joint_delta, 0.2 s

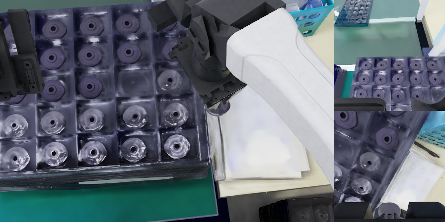R joints 25 103 91 -72 2 0, 287 -83 226, 11 2 -99, 41 -91 3, 13. L joints -1 71 72 -41 -1 1, 337 211 334, 77 1 -64, -1 -100 -3, 72. Camera 97 19 848, 29 -3 -96, -11 -99 0

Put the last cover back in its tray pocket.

R540550579477511512487
